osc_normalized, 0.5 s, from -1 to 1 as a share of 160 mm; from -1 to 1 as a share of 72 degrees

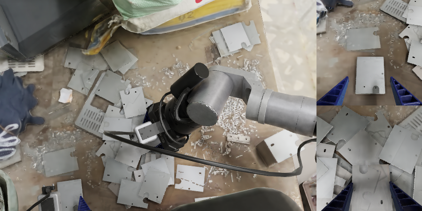R 344 15 17, -8 56 -83, 98 21 5, 59. L 234 238 63, 67 -5 -74, -8 -100 0, 68. Camera 144 36 1097, 25 -6 -97, -23 -97 0

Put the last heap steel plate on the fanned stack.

[-0.026, -0.070, 0.167, 0.003, 0.024, -0.005, 0.07, 0.000, 0.000, 0.000, 0.000, 0.000, 0.000, -0.30]
